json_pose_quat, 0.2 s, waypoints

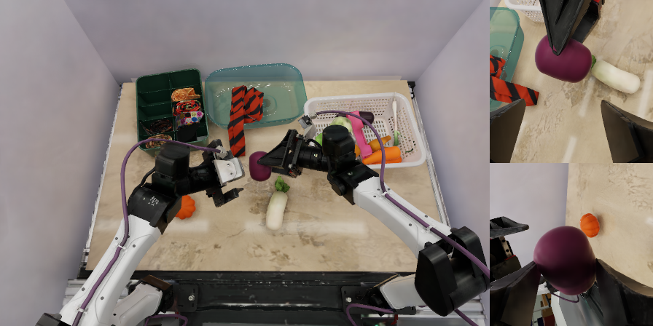R 340 10 212, 34 88 -33, 7 -37 -92, 62. L 300 93 244, 39 -81 -44, -92 -33 -20, 85. Camera 46 52 921, 38 2 -92, 1 -100 -2
{"right": {"position": [0.340, 0.010, 0.212], "rotation": [0.556, -0.813, 0.066, -0.162], "gripper": 0.062}, "left": {"position": [0.300, 0.093, 0.244], "rotation": [0.231, 0.660, -0.531, 0.478], "gripper": 0.085}}

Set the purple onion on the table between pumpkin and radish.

{"right": {"position": [0.340, 0.008, 0.210], "rotation": [0.554, -0.814, 0.069, -0.161], "gripper": 0.025}, "left": {"position": [0.313, 0.067, 0.228], "rotation": [0.226, 0.662, -0.528, 0.481], "gripper": 0.086}}
